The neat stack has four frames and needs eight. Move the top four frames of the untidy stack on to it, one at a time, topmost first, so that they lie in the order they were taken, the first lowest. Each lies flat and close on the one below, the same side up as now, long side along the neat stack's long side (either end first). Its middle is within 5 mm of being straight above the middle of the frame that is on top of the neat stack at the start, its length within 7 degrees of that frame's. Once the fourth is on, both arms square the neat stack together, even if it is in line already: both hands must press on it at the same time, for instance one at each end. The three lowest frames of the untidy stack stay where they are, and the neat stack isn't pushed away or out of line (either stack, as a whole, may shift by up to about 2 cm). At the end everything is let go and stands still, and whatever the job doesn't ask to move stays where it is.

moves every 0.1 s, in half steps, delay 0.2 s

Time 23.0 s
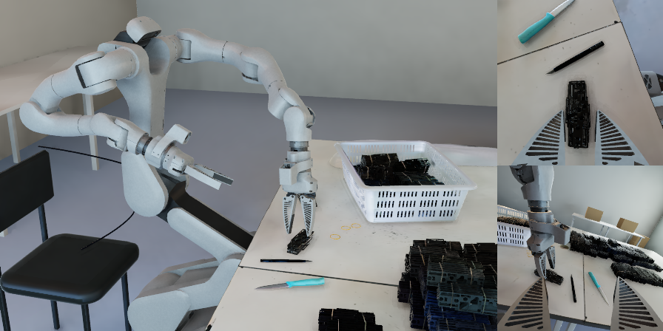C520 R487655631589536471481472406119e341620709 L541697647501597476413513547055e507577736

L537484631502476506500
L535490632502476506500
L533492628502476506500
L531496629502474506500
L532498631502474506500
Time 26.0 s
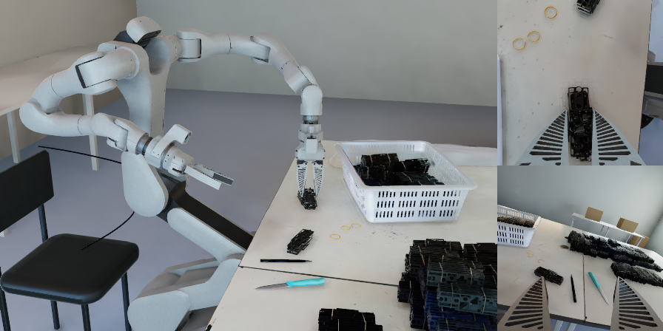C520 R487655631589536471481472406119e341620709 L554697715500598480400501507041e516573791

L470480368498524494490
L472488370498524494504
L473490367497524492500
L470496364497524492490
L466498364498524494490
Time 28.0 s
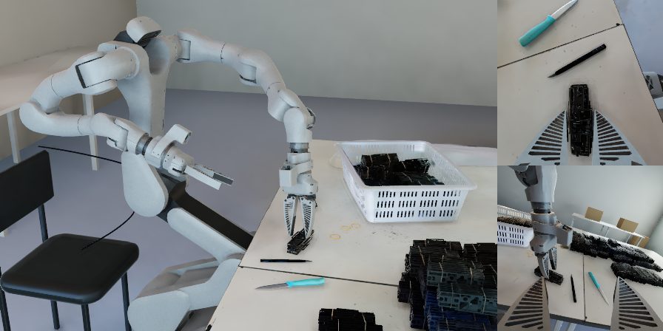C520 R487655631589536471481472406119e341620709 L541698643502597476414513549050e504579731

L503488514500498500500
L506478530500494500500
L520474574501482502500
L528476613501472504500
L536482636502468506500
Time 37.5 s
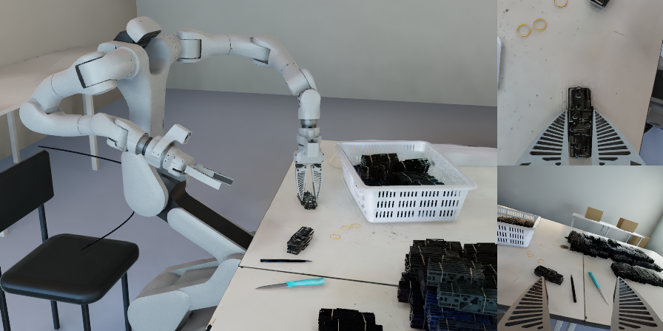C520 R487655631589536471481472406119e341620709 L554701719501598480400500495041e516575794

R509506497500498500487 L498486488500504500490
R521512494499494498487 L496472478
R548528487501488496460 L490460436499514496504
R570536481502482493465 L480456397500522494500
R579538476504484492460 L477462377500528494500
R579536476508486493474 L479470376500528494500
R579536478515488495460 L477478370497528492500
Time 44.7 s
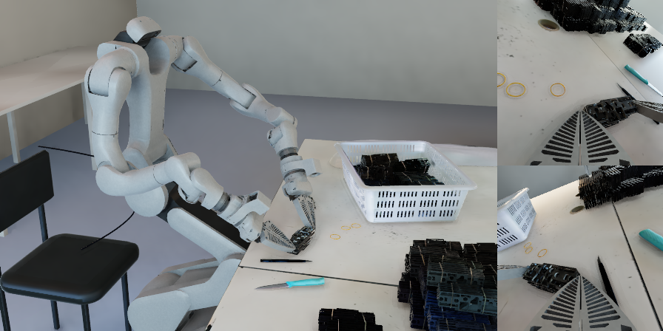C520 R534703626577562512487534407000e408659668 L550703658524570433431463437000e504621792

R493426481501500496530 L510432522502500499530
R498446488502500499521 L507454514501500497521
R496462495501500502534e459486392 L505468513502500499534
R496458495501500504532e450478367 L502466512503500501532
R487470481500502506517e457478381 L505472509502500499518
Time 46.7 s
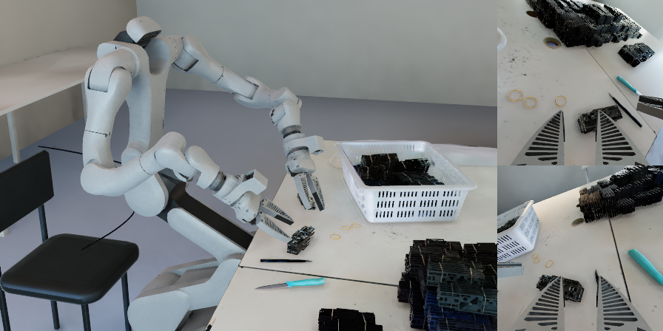C520 R532687621577562512487534407059e403656647 L552686663524571434431464437058e506615797

hold
hold
hold
hold
hold
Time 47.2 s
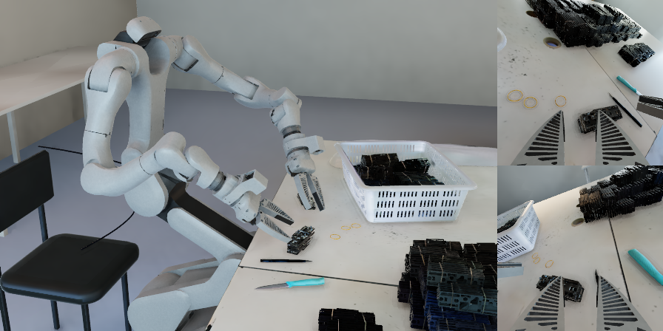C520 R532687621577562512487534407059e403656647 L552686663524571434431464437058e506615797

hold
hold
hold
hold
hold
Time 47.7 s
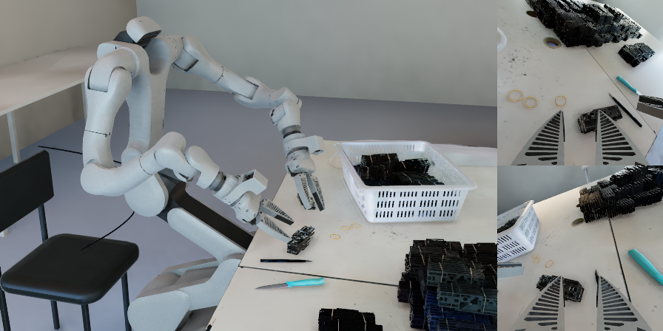C520 R532687621577562512487534407059e403656647 L552686663524571434431464437058e506615797

done
